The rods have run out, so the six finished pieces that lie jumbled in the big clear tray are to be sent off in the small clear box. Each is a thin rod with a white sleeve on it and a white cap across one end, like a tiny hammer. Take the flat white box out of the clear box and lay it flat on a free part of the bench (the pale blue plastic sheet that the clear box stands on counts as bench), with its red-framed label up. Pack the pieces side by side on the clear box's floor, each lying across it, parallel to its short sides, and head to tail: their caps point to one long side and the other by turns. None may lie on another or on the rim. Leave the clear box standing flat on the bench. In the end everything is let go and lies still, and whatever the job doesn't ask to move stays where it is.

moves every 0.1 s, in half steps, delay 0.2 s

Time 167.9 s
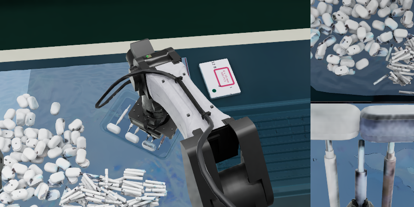C559 R500696345500600500587500451005 L435624300496589545600500509094

R502516502
R502516502
R502516500
R502512500
R502506500
hold
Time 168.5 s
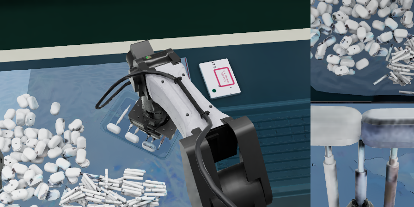C559 R500698345500600499587500451005 L435624300496589545600500509094

hold
hold
R502500500500500500514
R500500500500500500509
hold
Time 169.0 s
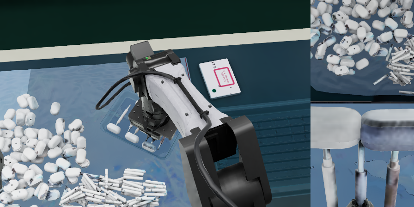C559 R500698345500600499587499451008 L435624300496589545600500509094

hold
hold
hold
hold
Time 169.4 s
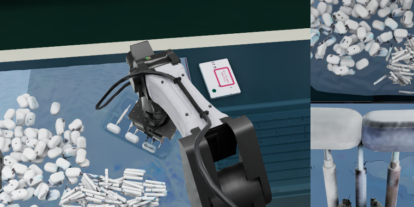C559 R500698345500600499587500451015 L435624300496589545600500509094

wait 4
R500490500
R500478500
R500462500
R500444500
R498410504504500500500
R498384504510500499500
R483370512517500494500
R468358519525500491500
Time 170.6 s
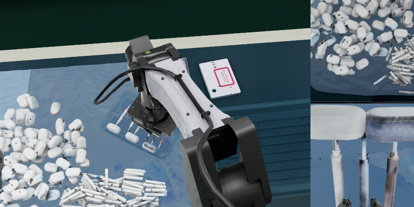C559 R500694346500600499587500451015 L435624300496589545600500509094

R457366524529500489500
R460396516523500488500
R486440503511504487500
R508474497503506488500
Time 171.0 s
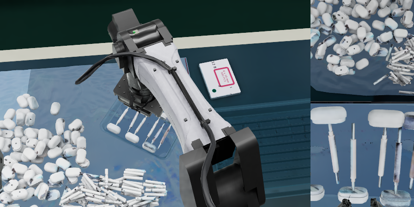C559 R493676351500599512588506453015 L435624300496589545600500509094

R519496492497506488500
R517496494499504490500
R514492497501504492500
R512488499503504492500
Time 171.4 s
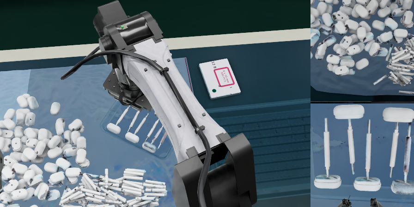C559 R491672352502599515588505453015 L435624300496589545600500509094

R510488499503504494500
R506488503
R502490502
R498492504
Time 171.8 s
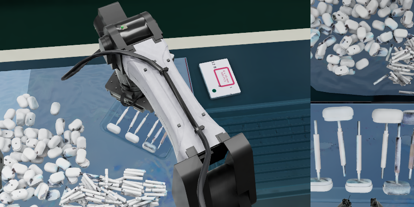C559 R492672351505599514587502451015 L435624300496589545600500509094

R498496502
R498498500
R498500500
hold
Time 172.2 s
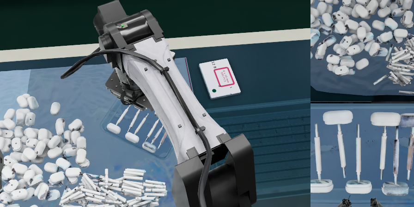C559 R493671351506599515587502451015 L435624300496589545600500509094

hold
hold
hold
hold
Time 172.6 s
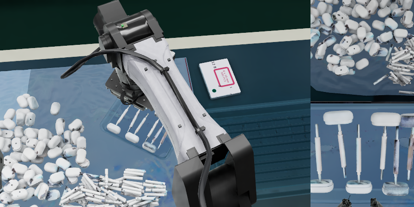C559 R493671351506599515587503451015 L435624300496589545600500509094

hold
hold
hold
hold
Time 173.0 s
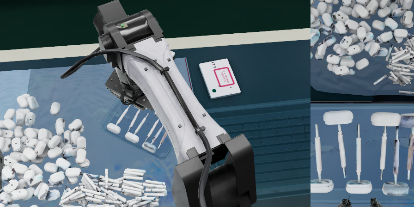C559 R493671351506599515587503451015 L435624300496589545600500509094

hold
hold
hold
